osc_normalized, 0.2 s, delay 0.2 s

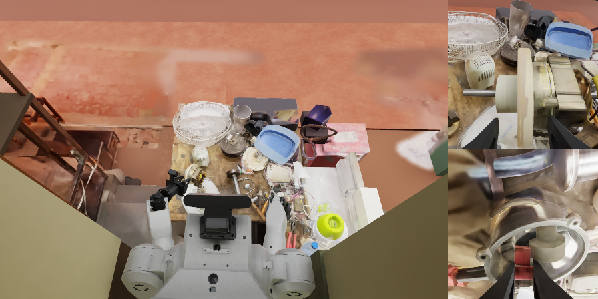R 379 -360 59, -10 -37 -92, 96 -27 0, 16. L 477 202 354, 76 -48 -44, -43 -88 22, 44. Camera -106 -38 1623, 51 3 -86, 2 -100 -2

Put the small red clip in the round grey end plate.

[0.003, 0.002, 0.000, 0.000, 0.000, 0.000, 0.30, 0.000, 0.000, 0.000, 0.000, 0.000, 0.000, 0.03]
